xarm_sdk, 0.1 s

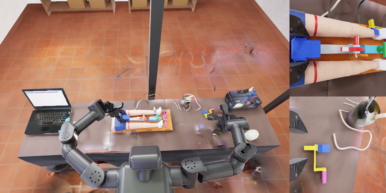R 483 -607 74, 50 26 -83, 31 -94 -11, 54. L 492 146 101, 1 -50 -87, -100 0 -1, 52. Camera -82 -1 1339, 53 -2 -84, -4 -100 0
right.set_servo_cartesian([482.5, -607.2, 74.3, -172.6, -33.3, 14.2])
right.set_gripper_position(429)
left.set_servo_cartesian([492.3, 146.0, 101.4, -179.4, -29.8, -90.1])
left.set_gripper_position(408)

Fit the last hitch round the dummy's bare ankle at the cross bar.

right.set_servo_cartesian([484.4, -606.4, 66.5, -172.7, -33.3, 14.3])
right.set_gripper_position(433)
left.set_servo_cartesian([492.3, 146.0, 101.4, -179.4, -29.7, -90.1])
left.set_gripper_position(320)
